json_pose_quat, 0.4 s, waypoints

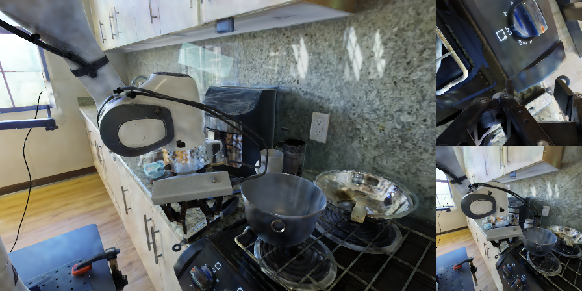R 377 -66 86, 9 -1 -100, -86 50 -8, 50. Camera 169 -435 443, 56 75 -34, 80 -60 -1
{"arm": {"position": [0.377, -0.066, 0.086], "rotation": [0.035, -0.499, 0.865, -0.026], "gripper": 0.050}}

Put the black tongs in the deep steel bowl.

{"arm": {"position": [0.422, -0.005, 0.086], "rotation": [0.033, -0.228, 0.973, 0.008], "gripper": 0.049}}
